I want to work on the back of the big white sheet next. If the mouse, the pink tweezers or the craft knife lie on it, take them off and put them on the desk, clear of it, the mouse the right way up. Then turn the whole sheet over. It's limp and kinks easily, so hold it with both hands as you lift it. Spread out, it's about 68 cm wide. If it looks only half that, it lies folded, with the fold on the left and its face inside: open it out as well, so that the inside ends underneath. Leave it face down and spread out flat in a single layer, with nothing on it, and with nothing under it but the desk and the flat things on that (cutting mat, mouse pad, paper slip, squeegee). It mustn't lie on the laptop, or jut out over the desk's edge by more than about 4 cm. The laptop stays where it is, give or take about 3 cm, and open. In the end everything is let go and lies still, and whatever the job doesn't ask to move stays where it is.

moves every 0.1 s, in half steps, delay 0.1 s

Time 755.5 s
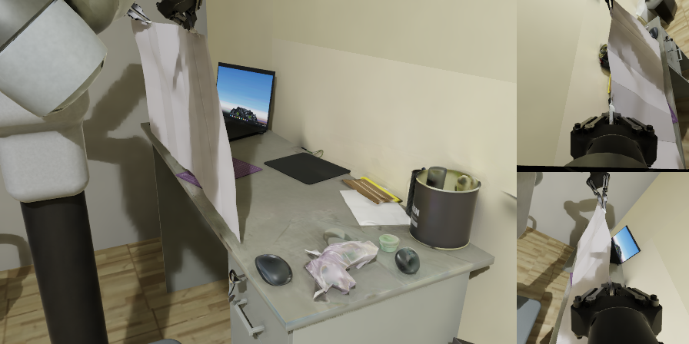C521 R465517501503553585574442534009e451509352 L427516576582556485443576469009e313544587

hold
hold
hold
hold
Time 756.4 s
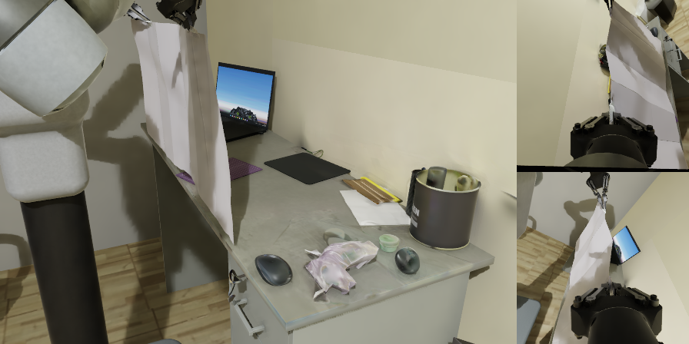C521 R465516501503553585574441534009e451509352 L427516576582556485443576470009e313544587

hold
hold
hold
hold
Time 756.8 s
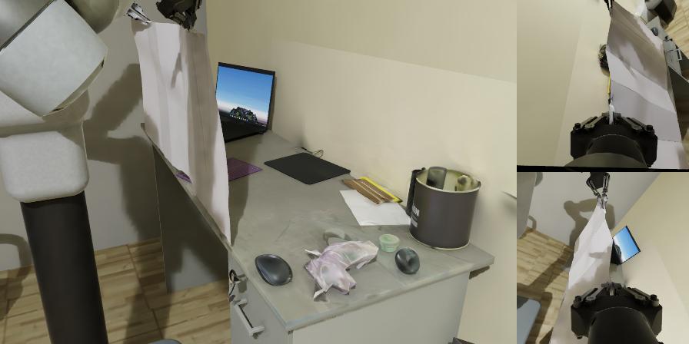C521 R465516501503553585574441534009e451509352 L427516576582556485443576470009e313544587

hold
hold
hold
hold
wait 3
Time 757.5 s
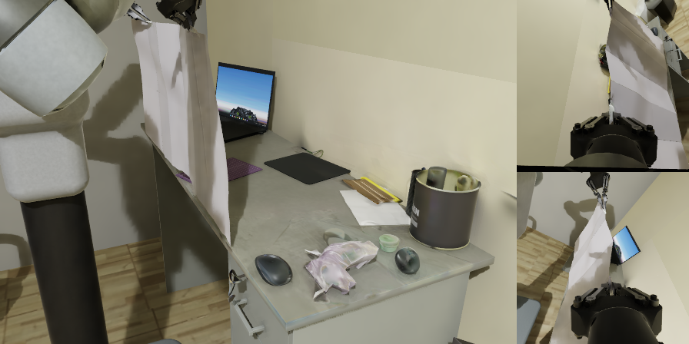C521 R465516501503553585574441534009e451509352 L427516576582556485443576470009e313544588

hold
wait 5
R525508509 L527510510496502507492
R551518520498500503492 L553518522494502513492
R586532533496502507492 L585532537490502520492
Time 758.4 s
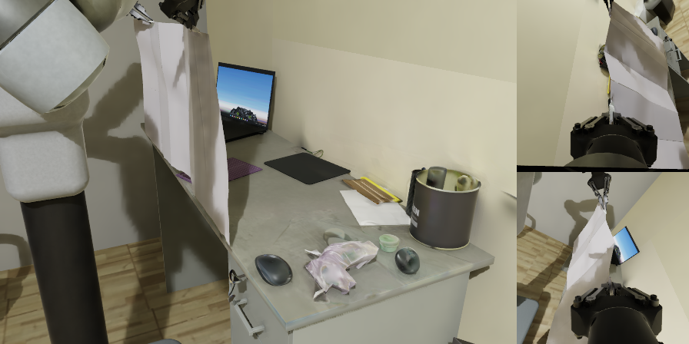C521 R468517502503552585573441534009e452507353 L431516577580557484441574470009e315540591

R604540542496504507492 L606538546488502523492e554402568
R613546546496504507492 L615544550487502525492e575402569
R613546546497504505492 L615544554488502523492
R613556543495504508492 L612554552489500521492
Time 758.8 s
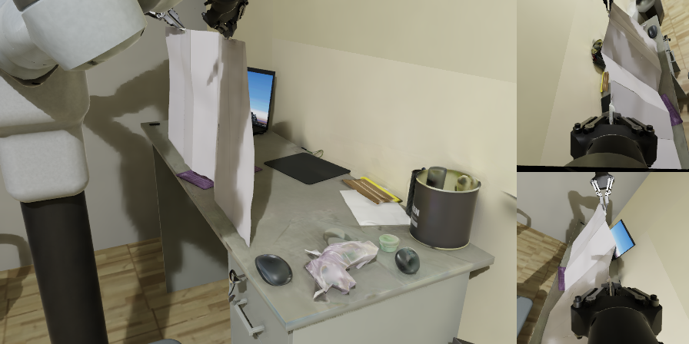C521 R488522510503553585575443533009e461500360 L452522585571567477430563467009e327523603

R606568541491502514492 L609562552490500520492
R604586538489504517492 L604574549492500521492
R600598537488504519492 L598584550492500521492
R591606536488502519491 L594596546490500520492
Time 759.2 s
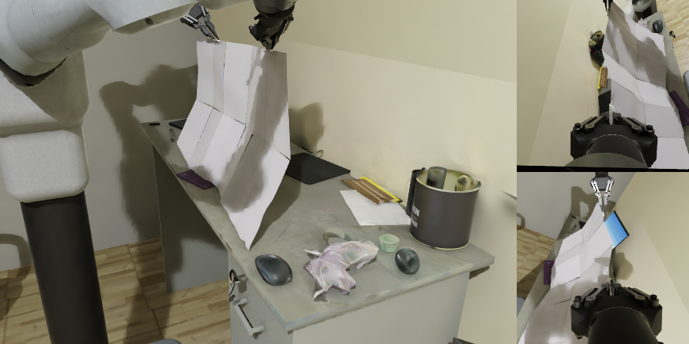C521 R510532519501555584579449533009e472494371 L475533594562573473423553465009e347512612

R586598540489500517491 L594590543492500516492
R580604539490502515491 L586600540492500516492
R575610535493502515491 L582604538493500515492
R567616533494500513491 L576610537494500513492e591492498
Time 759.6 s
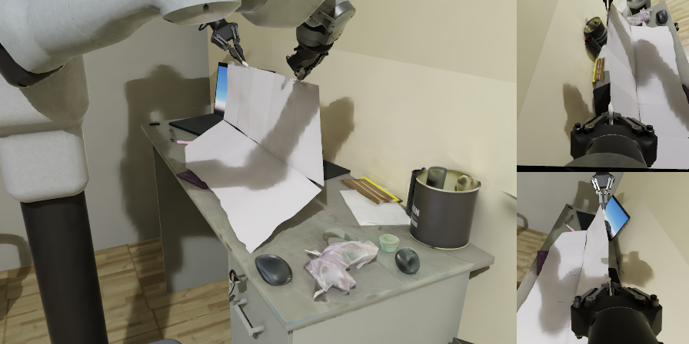C521 R527550526497559580585459534009e483494386 L493551602554578468417543464009e367509615

R565620532493502512492 L573612534495500511492e594498493
R562620532496502507492 L567614536497500508492
R561620531 L568616534
R562622530498502499492 L568616534500500500492
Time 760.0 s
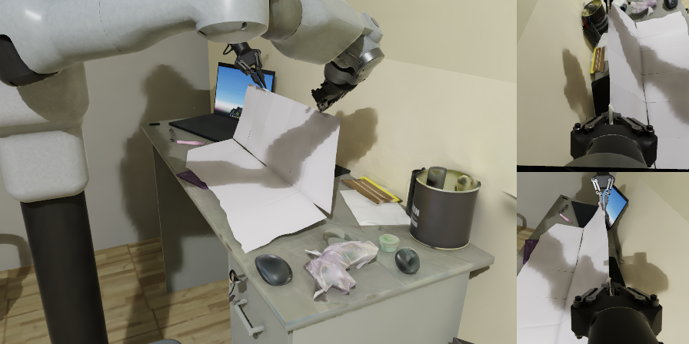C521 R542571531495561579587464534009e491501401 L509572608550580466415538464009e385510613

R564622533499502497492 L568616534502500497492
R566620535502500494492e522582580 L569616537503498492492
R566622535502498489492e516590586 L568618534504498490492
R557622534505500489491 L556622531505500492492
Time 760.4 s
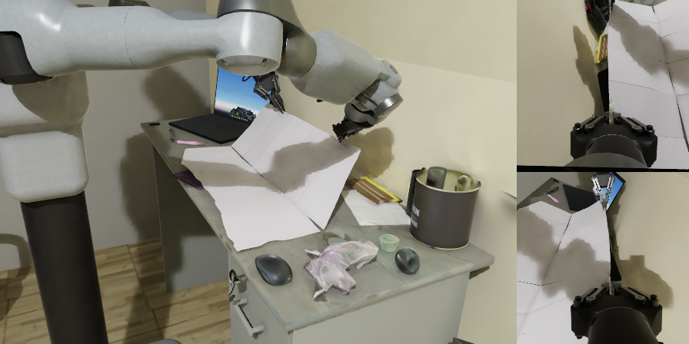C521 R557592537498560580585459532009e496514415 L525592614555577467417543465009e401518609

R547628530505500489491 L545628526505500492491
R528618523503500492491 L528618520505498492491
R517604518503500492492 L515604517504498493492e542544467
R509572513502500494492 L508570514e533526474
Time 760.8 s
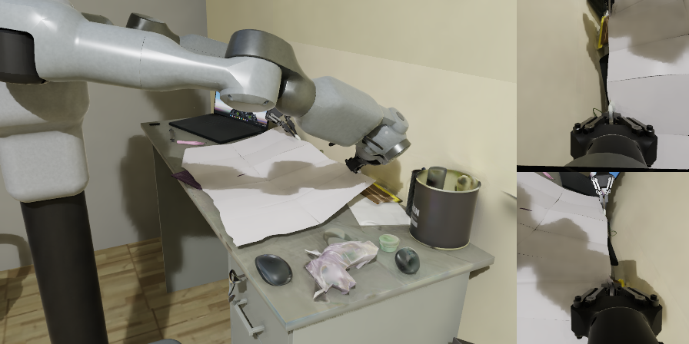C521 R567613541503556583581450531009e496529430 L534613618561573469421551466009e413529602

R503554507 L502552511506500499492
R500526507 L500526507
R497512505 L496516502
R495504504 L496508500
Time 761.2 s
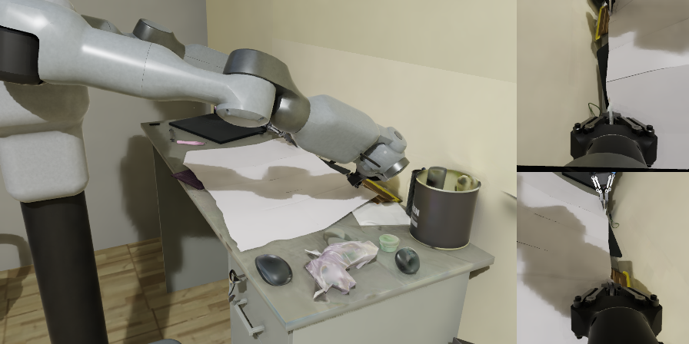C521 R568621542505556583580449530009e494536436 L536621619563572471423554467009e418533598

R493502503 L496508500
R493502503 L496508500
R493504503 L496508500
R496502502 L497506498
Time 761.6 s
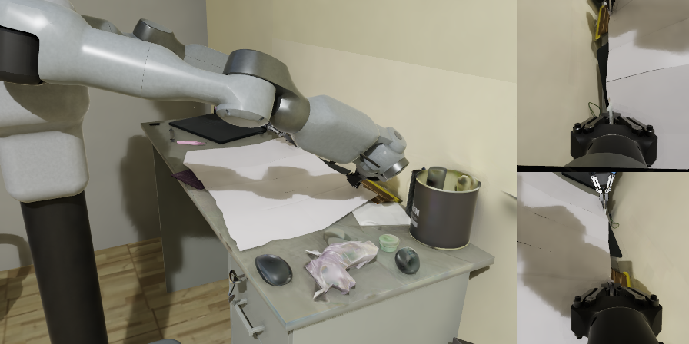C521 R568621542505556583580449530009e494536436 L536621620563572471423554467009e418533598

R496502502 L497504498
L498504499
hold
hold
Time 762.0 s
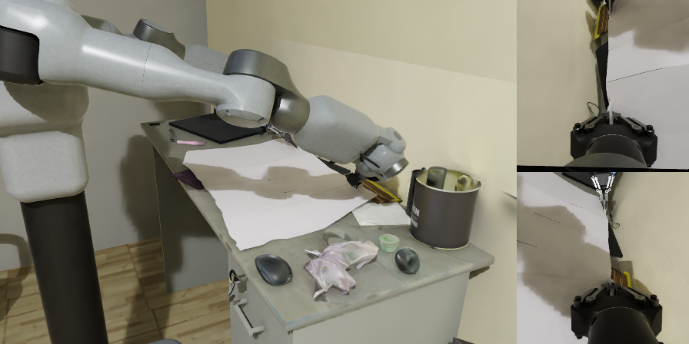C521 R568622543505556583581449530009e494537436 L535621620562573471422554467009e418533598

hold
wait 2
R499500502501500498522 L501500498500500500522
R500500500501500498522 L501500498500500500522
R499502497500500500518 L501498498500500500518
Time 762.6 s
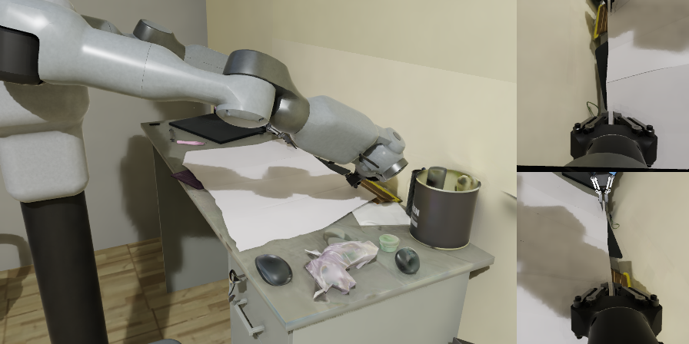C521 R567621544504556583580448530018e494537436 L535622619562573471422553467018e418533598

R508502491498500499506 L500498504500500500506
R507502493 L498498506
R504502498 L500498507
L500498504
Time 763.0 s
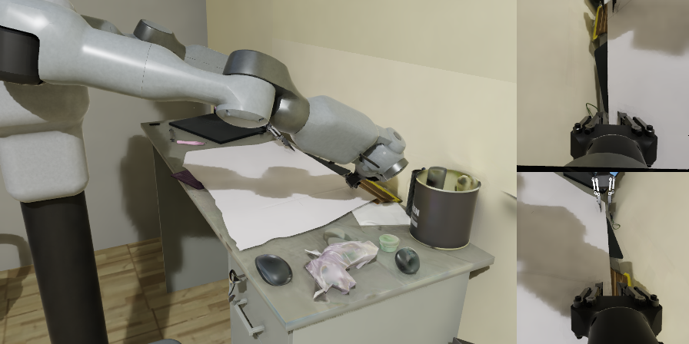C521 R568622543504556583580448531029e494536436 L535622619562573470422553468029e418533598

R498482499 L499478502
R498462496 L499458502
R481424488 L482422491
R466400479 L463402479499500502500
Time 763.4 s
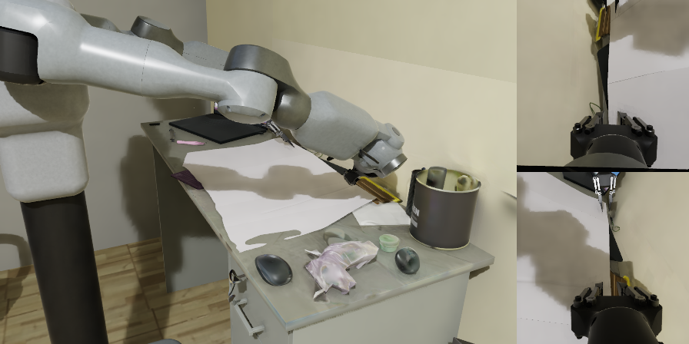C521 R566618543504556583580449531029e495532432 L534617620562573471422553467030e414529601

R436392467502500501500 L437396465
R421398457501500503500 L422404448e391424549
R408406451 L409414442496506502500e387436537
R409404454499498502500 L409414442498506503500
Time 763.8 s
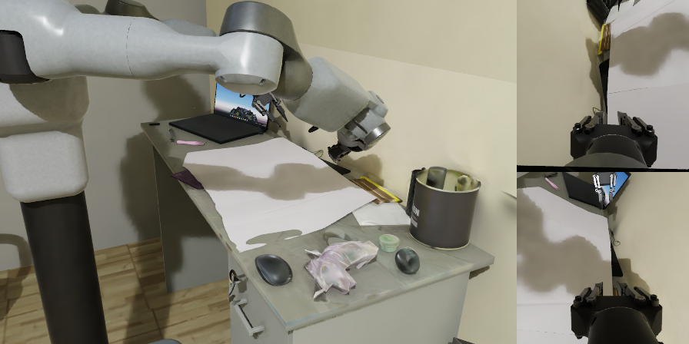C521 R552600538504557582581450531029e495517411 L521598616561574472422552465030e394516611

R402412452500500504500 L404422442498504503500
R398420452500500504500e458468398 L399428443497504505500
R393436449497500508500e454482405 L393442441495504508500
R391442452498498511500 L394450442496504510500
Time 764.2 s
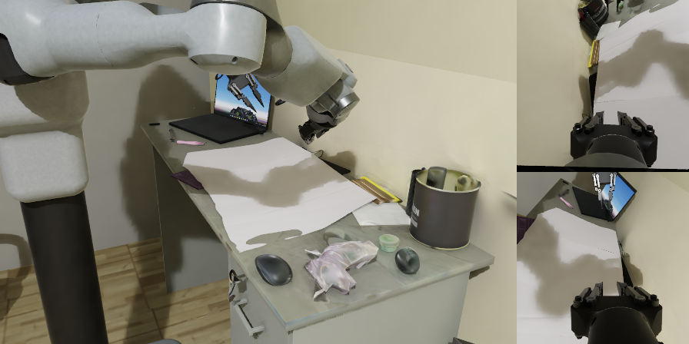C521 R532586529502559581583454532029e488508392 L500584607558576470419547464030e372510615

R405452459499498509500 L408460451497504508500
R421460464500500507500 L425464457497504505500
R443472474 L447472471
R460480482501500503500 L463480479499502502500
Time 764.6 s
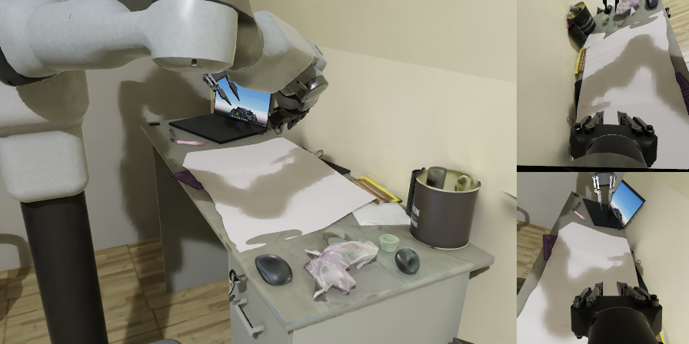C521 R514578521498560580585460533029e481506379 L482577598553578467416541464030e356510614

R482488491 L483488489
R495492497 L498492496
L501496498
L501496498
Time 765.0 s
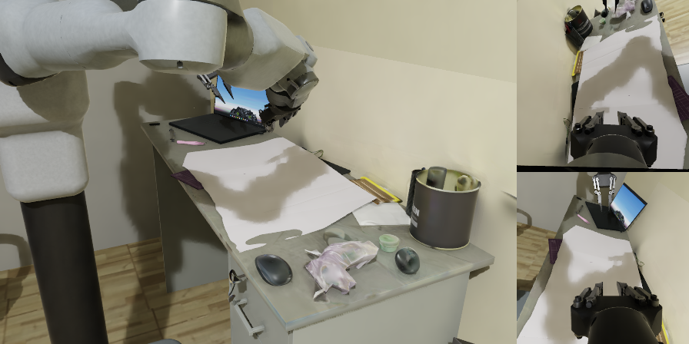C521 R511576519497560580586460533030e479506376 L479575596552579466416540464030e353511613

L501496498
hold
hold
hold
hold
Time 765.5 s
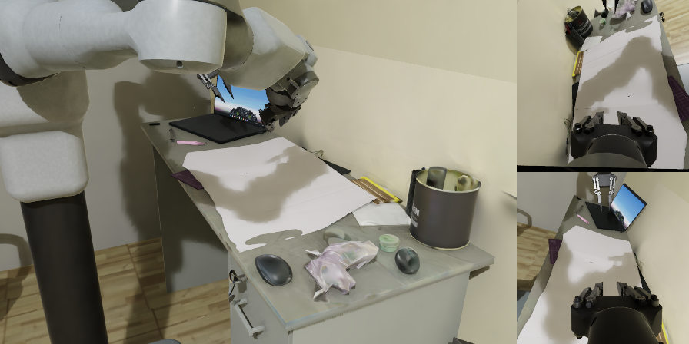C521 R511576519497560580586460533030e479506376 L479575596552578466416541464030e353511613

hold
hold
hold
hold
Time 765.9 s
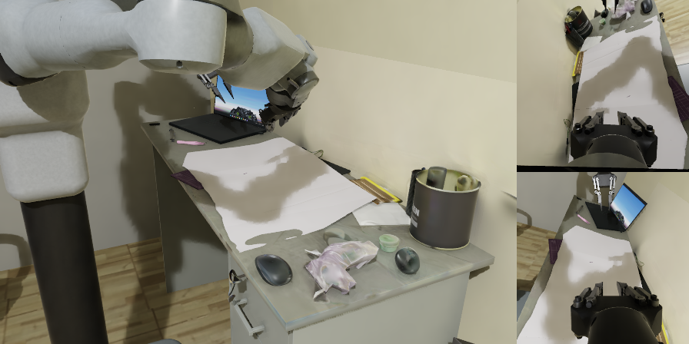C521 R511576519497560580586460533030e479506376 L479575596552578466416541464030e353511613

hold
hold
hold
hold
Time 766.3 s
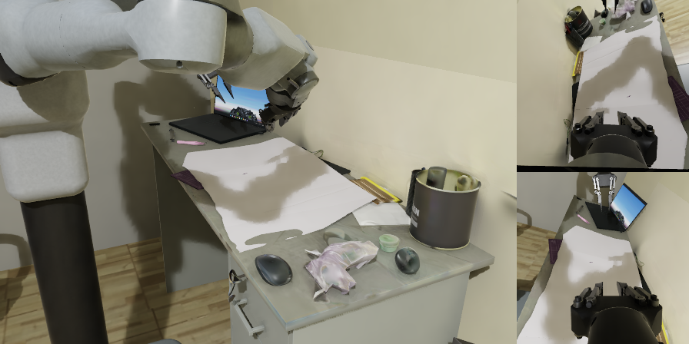C521 R511576519497560580586460533030e479506376 L479575596552578466416541465030e353511613

hold
hold
hold
hold
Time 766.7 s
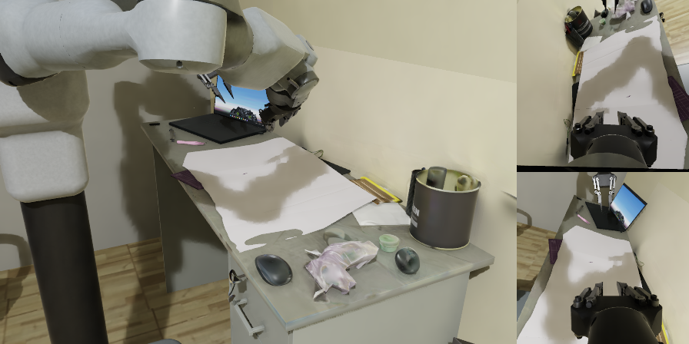C521 R511576519497560580586460533030e479506376 L479575596552578466416541465030e353511613

done
